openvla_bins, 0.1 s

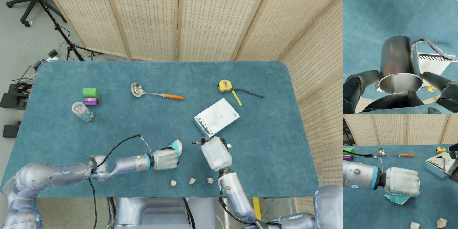R 169 129 727, 29 -1 96, -69 -70 20, 61, tips -7 89 121, -25 143 138, -26 77 91, -40 74 78, -56 68 70. L -22 199 839, -3 20 98, 100 5 2, 28, tips -5 94 114, 15 126 141, 25 76 97, 36 77 77, 51 74 68. Camera 869, 1 -36 -93

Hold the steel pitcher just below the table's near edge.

128 139 125 128 126 124 42 128 128 128 128 128 128 128 128 128 128 128 128 128 128 128 136 129 128 125 125 120 69 128 128 128 128 128 128 128 128 128 128 128 128 128 128 128
